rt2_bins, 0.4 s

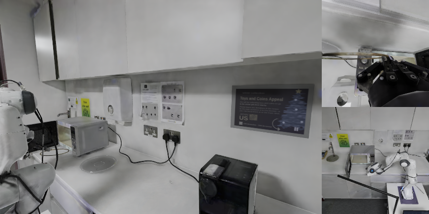R 597 -263 104, 18 -79 -59, 97 26 -4, 6. Camera -760 80 555, 63 -77 -13, -78 -63 -1

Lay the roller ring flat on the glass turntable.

0 92 123 127 129 127 122 255
